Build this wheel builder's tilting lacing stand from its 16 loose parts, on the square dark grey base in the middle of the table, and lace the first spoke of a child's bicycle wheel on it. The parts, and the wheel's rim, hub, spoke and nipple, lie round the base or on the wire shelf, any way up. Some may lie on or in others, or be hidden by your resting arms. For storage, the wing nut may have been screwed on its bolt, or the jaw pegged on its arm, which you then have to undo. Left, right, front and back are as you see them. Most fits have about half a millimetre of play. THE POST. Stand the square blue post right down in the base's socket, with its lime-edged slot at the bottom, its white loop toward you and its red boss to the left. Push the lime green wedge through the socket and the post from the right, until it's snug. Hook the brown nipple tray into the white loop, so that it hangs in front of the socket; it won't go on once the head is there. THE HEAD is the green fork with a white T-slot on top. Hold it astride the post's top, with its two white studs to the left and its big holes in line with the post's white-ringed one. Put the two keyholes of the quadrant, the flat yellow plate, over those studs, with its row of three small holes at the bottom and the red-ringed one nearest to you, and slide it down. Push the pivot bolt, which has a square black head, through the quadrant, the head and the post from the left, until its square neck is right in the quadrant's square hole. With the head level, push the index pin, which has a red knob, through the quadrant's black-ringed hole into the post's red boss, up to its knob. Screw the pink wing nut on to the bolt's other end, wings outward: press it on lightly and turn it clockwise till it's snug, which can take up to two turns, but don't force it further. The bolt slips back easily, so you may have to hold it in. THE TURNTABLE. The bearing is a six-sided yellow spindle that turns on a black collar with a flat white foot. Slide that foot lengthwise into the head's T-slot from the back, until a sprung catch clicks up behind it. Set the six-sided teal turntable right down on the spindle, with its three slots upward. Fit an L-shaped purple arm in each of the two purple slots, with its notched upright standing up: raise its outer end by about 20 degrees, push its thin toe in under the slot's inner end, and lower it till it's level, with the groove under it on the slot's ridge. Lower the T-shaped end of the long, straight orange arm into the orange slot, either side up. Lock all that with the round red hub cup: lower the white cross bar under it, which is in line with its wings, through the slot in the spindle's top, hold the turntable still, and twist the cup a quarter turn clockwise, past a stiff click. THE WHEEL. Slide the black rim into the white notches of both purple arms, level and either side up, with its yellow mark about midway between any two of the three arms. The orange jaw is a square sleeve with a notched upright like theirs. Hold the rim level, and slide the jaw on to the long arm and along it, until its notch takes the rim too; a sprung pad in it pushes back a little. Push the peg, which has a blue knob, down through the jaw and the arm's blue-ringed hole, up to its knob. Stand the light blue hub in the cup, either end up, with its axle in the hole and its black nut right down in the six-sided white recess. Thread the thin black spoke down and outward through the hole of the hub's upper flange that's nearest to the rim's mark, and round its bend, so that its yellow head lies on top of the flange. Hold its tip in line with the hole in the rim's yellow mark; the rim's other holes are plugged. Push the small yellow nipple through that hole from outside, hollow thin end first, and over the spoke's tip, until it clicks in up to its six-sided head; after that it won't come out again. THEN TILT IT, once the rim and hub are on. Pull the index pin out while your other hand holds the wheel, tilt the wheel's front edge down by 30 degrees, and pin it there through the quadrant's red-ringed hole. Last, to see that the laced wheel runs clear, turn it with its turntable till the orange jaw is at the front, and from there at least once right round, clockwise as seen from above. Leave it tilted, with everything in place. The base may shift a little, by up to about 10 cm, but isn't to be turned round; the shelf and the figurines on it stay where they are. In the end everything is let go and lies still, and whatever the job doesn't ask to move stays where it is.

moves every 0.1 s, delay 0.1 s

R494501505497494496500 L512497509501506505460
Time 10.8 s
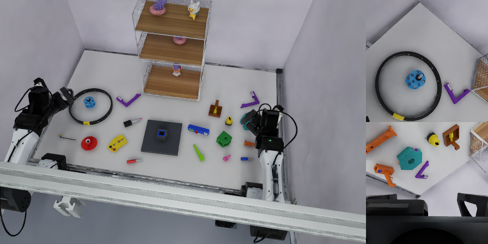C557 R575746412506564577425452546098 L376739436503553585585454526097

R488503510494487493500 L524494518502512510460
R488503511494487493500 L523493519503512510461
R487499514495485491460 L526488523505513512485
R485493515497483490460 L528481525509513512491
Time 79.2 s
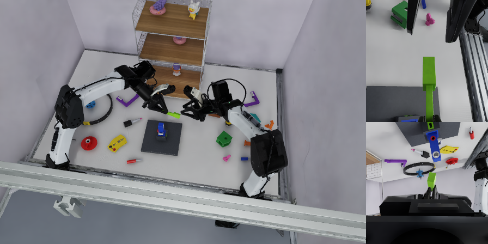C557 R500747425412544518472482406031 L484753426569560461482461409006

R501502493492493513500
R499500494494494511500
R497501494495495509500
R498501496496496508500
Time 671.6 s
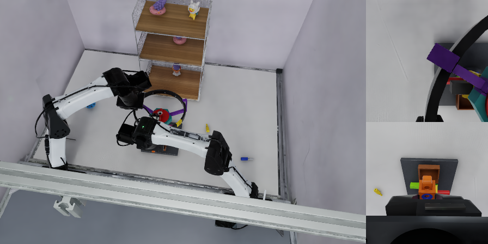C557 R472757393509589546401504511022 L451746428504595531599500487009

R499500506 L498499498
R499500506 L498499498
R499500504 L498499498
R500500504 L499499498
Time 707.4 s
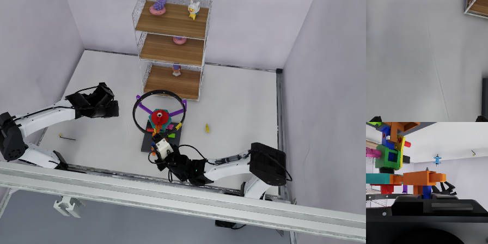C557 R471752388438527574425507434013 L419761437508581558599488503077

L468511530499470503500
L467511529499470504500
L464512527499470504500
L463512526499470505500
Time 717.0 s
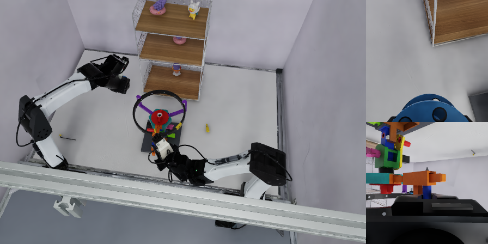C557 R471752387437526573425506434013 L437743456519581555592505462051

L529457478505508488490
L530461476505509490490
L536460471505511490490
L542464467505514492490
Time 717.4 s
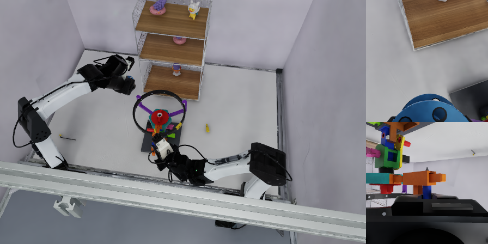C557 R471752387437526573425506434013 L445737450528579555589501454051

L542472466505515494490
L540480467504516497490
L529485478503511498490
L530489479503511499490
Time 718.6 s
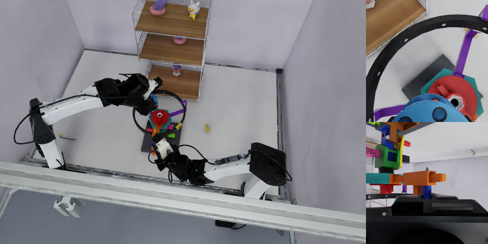C557 R471752387437526573425506434013 L470737425544579543565505425051

L518495492504504497490
L514497495503503497490
L512498496503502497490
L511499497503502497490
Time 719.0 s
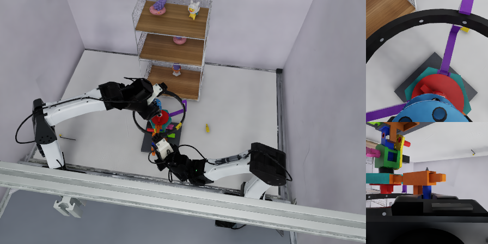C557 R471752387437526573425506434013 L473738422545579541562506422051

L511502495503502497490
L511502495503502497490
L511501495503502497490
L511498496503501496490
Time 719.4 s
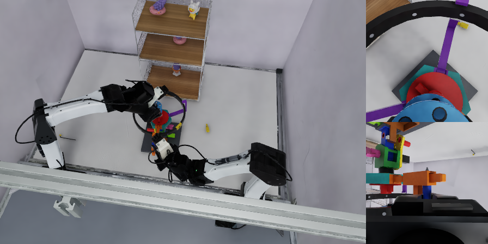C557 R471752387437526573425506434013 L474742421544580540560507420051

L510495498503501496490
L509494499503501496490
L508492500503500496490
L508492500503500496490
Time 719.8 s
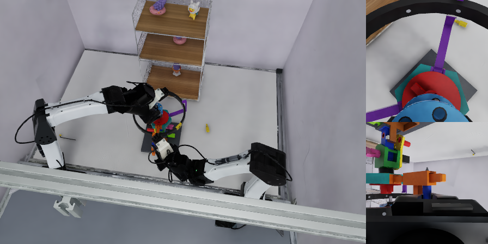C557 R471752387437526573425506434013 L475743420545580540560507420051

L508492500503500496490
L508492500503500496490
L507493500502500496490
L505494500502500497490
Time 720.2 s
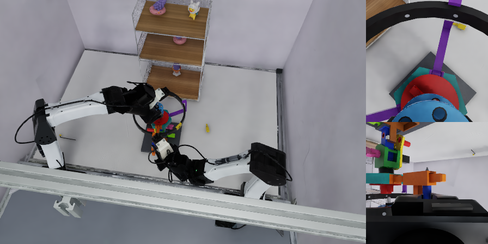C557 R471752387437526573425506434013 L476742420546579541559507420051

L502496500
L500498500
hold
hold
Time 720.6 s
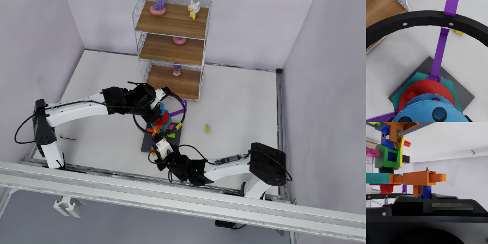C557 R471752387437526573425506434013 L477741420548577542559507420051

L499498500
L499498500
L499497500
L499498500
L499498500
L499498500
L499498500
L499498500
L499498500
L499498500
L499498500
L499498500
L499498499
L500498499
hold
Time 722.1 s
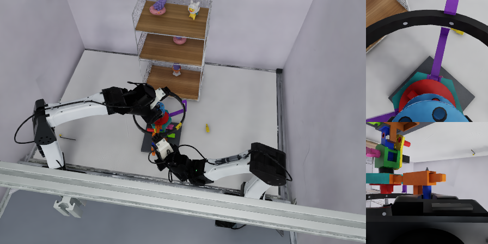C557 R471752387437526573425506434013 L477741420548577542560507420051

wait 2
L499503501497498501490
L498506501494497502490
L499506501494497502490
L502507501494497502490
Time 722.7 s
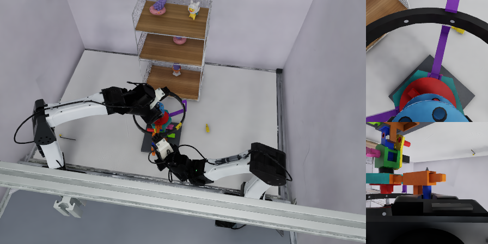C557 R471752387437526573425506434013 L476741420547578542560506420051

L504510504494496502490
L504515505494497502490
L504520505495498502490
L503519504496498502490
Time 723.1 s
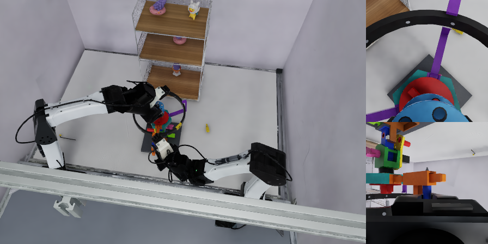C557 R471752387437526573425506434013 L476740420547579541562504421051

L503517503496499502490
L503517502496499502490
L503517502497499502490
L503517503497499502490
L503517503497499502490
L503515503497499502490
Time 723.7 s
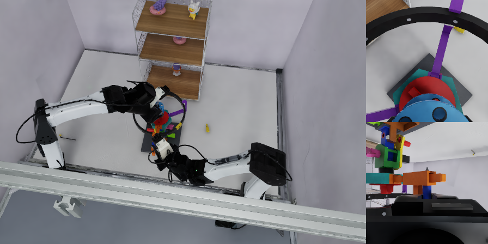C557 R471752387437526573425506434013 L476741420546579540562504422051

L503512502
L502506501
hold
L501497500
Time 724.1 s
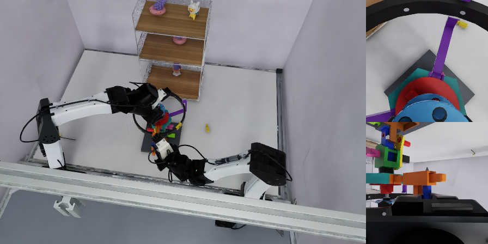C557 R471752387437526573425506434013 L477745421544581538563503422051

L500497500
L500498500
L500498500
L500498500
L500498500
L500498500
L500498500
L500498500
L500498500
L500498500
L500498500
L500498500
L500498500
hold
L500498501
L501497503500500499490
L501499503
L501500503
L501502502
L501503501
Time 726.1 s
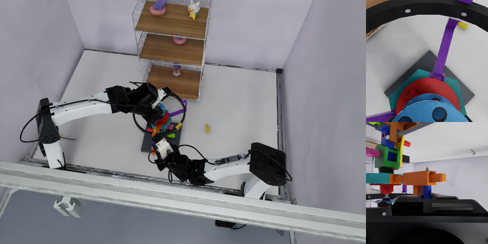C557 R471752387437526573425506434013 L477745422544581539563503422051

L501506501
L499508501
L498508500
L498507500
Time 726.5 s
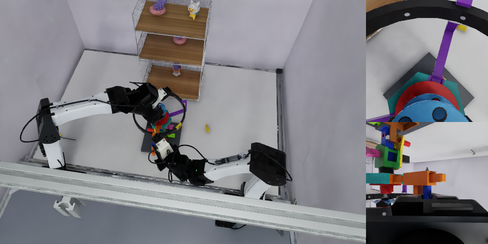C557 R471752387437526573425506434013 L477746422545580539563502422051

L498504500
L499504500
L499504500
L499504500
L499503500
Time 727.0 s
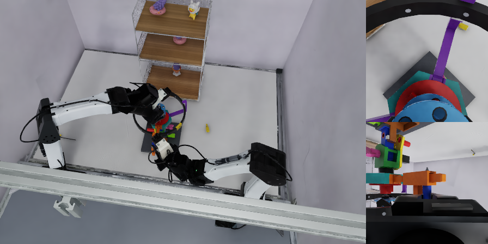C557 R471752387437526573425506434013 L477747422545581539563503422051

hold
L499498499
L499497499
L499497499
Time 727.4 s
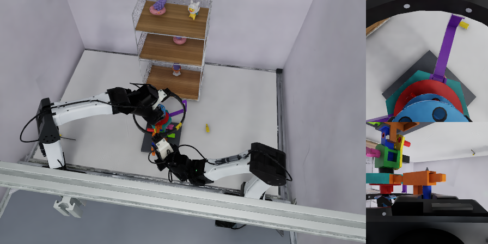C557 R471752387437526573425506434013 L477748422545581538563502422051

L499497499
L499497499
L499497499
hold
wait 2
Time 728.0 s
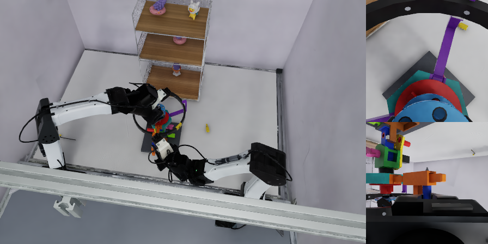C557 R471752387437526573425506434013 L477747422545580539563502422051

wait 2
L500503500
L501505500
L501506500
L501507501
L501508501
L500509501
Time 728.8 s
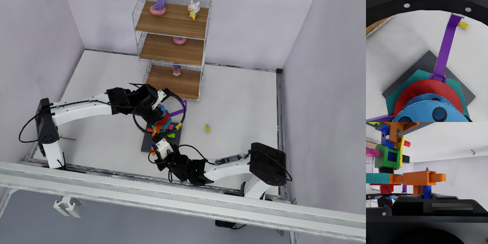C557 R471752387437526573425506434013 L477748422545581538563502422051

L500507501
L500504501
L500503501
L500504500
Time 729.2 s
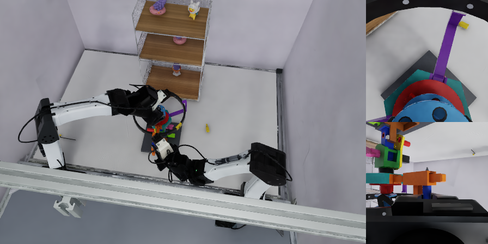C557 R471752387437526573425506434013 L477749422546580539563502422051

L500503500
L500503500
L499503500
L499503500
L499503500
L499503500
L499503500
L499503500
L499503500
L499503500
L499503500
L499503500
L499503500
L499503500
L499503500
L499503500
L499503500
L500501500
L500498500500500500490
R500501500500501499514 L500499500500500500516
R500500500500501499514 L500499500500500500516
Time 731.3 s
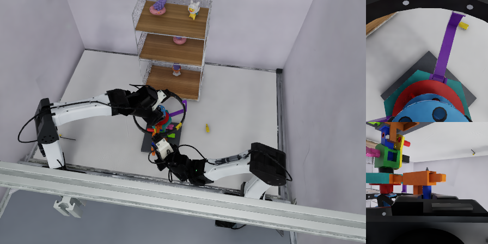C557 R471752387437526573425506434013 L477749422546580539563502422051

R500501500500501499513 L500499499500500500515
L501496499
R498498499 L502495499
R498498499 L502495499
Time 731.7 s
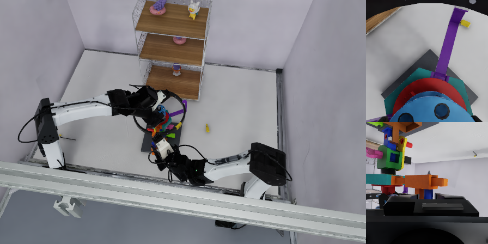C557 R472753388439527574424507435025 L476750422545580539563502422066

R497498499 L502495499
R497497499 L502495499
R498497499 L502495499
R499497499 L502495499
R499498499 L502495500
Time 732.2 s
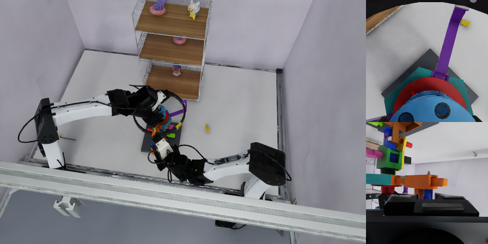C557 R471753388439527574424507435025 L476750422545581539563502422066

L502495500
L502496500
L501497499
hold
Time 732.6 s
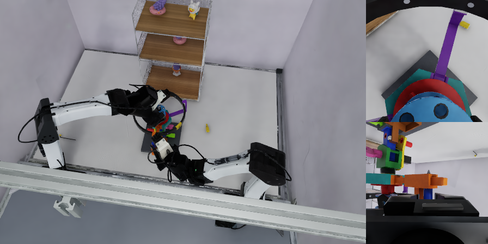C557 R471752388439527574424507435025 L477749422545580539563502422066

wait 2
R508496492499501500500 L490490494500499501500
R516492485498502499500 L480481488500499503500
R521489480497503498500 L473474484500499504500
R519471480496503501500 L463462477503499502500
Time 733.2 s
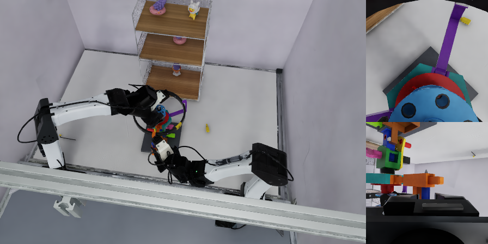C557 R472751385439528574425506435025 L475748421544582538562503422066

R513459482495503503500 L456456472506499500500
R507454486495501502500 L451465472508498500500
R505455489496499500500 L450478475508498501500
R506464491497498496500 L450495479508497504500
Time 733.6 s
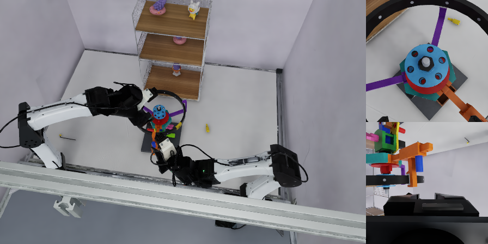C557 R474733378436525572425497434025 L463731410549576542560505420066

R506484494498498494500 L466507490505497506500
R502497498499495489500 L466510491506497506500
R499507502501493485500 L464509491506497505500
R494507504501490482500 L455509486507498505500
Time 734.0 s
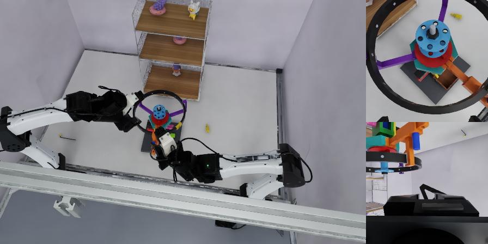C557 R474726377436528571425498433025 L454730406548575545560510420066

R492509508502488480505 L451504483508500502468
R492515509502487477505 L451503484509501499468
R493519507501487478500 L458508488508501500479
R494521507500485476500 L473516498508506497500
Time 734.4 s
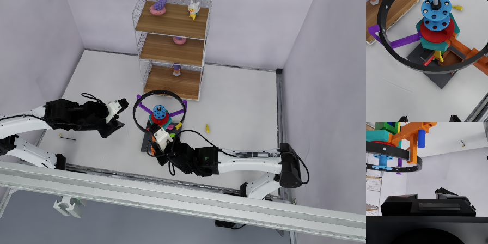C557 R472726380436537567432511428029 L439728398553570548555514418034

R495521508500484475500 L487524508509510495500
R498521509499483475500 L502528523511512493500
R499522507498483476500 L516520534512514489500
R501521503497484478500 L528511536513515487500
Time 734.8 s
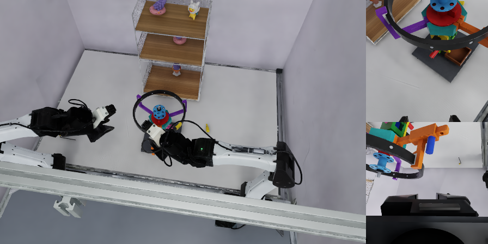C557 R471729384437548561441522422029 L432735401557566549552517416034

R502520502496484480500 L525508536516515488500
R504519502495483481500 L519507535518515490500
R505519503495484482500 L511507536520514491500
R507519503494482481500 L501505537522512492500
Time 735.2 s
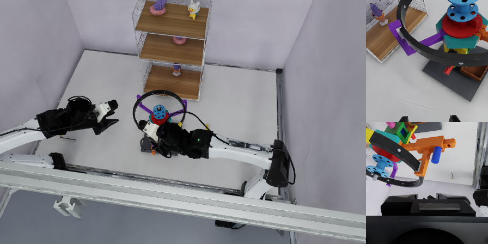C557 R471732386440560553454529416029 L434741414565556552548523415034

R507520501492481481500 L496503535525511492500
R507518500492482484500 L497500526522510493500
R511518498490480484500 L493499524524510495500
R514518497488478484500 L489498523527509496500
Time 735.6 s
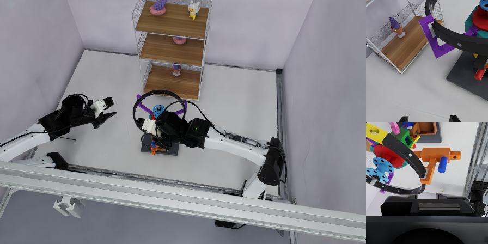C557 R473735389443571543469530410029 L429745425569544558546536419034

R516515497486476484500 L480501523530508498500
R518514495484474485500 L477502520531507500500
R520511492482473488500 L478497514532507502500
R521508490480473491500 L479493509534507503500
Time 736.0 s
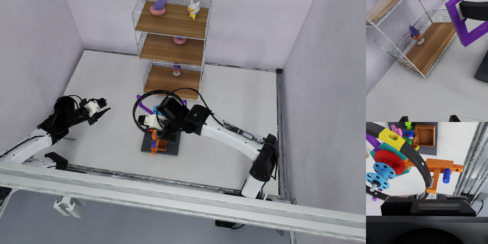C557 R477736393448581527487524404029 L420748434569530566545553428034

R517510493480476495500 L485493505533509504500
R512513494481479498500 L490495503532510505500
R507514493486486498500 L513500503525516504500
R503510492490491499500 L531506502519521503500
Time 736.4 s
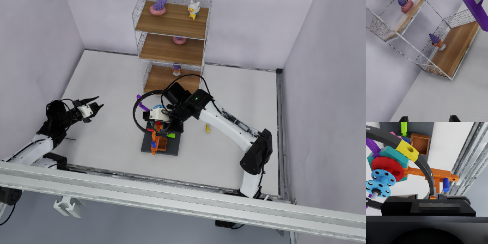C557 R481737396450586508504511401029 L414746437570514570541572444034

R501504491494494501500 L533507501512519502500
R501500492495496502500 L536509496510520501500
R501501492496496502500 L537502493512520500500
R501501493496496501500 L536499493513520499500
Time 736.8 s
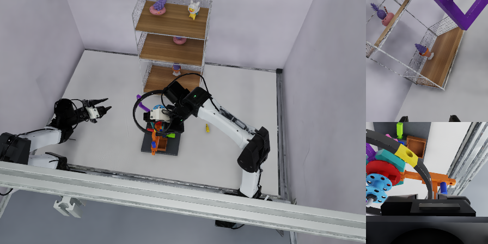C557 R481739396451587503507508401029 L422754439580515558528576441034

R501501493496496501500 L537507493511520499500
R501501493496496501500 L536509491511520498500
R501501494496497501500 L535510489511520498500
R501501496497498501500 L533515486510519498500
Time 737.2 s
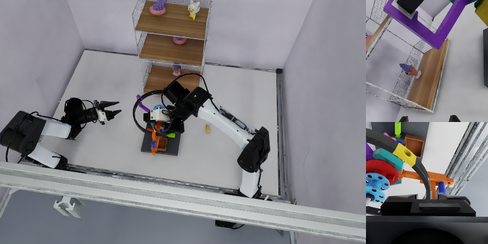C557 R481739395450587500509506401029 L434762438590515541514578439034

R501501497 L530516483510518498500
R501501498 L530520481508519498500
R501502499 L522513484507515498500
R501502500 L520515483506514498500
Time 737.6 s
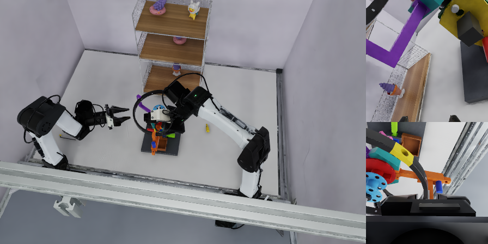C557 R481739394449586498511504401029 L442770435595515528505580440034

R501502500 L517516482505512498500
R501502500 L517522480503512499500
R501502500 L515522481502511500500
R501502500 L510512485503509499500
